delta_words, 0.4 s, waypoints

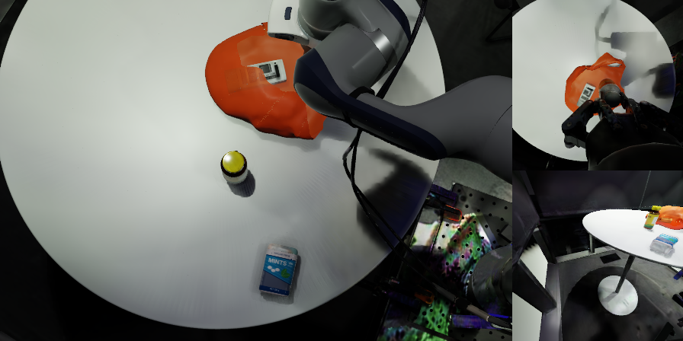R 103 1315 438, 1 100 -1, 60 -1 -80, 40. Camera 1494, 0 98 18, 100 0 0

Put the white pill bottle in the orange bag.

R left 6 down 56 near 2 tipaway 1 close 40
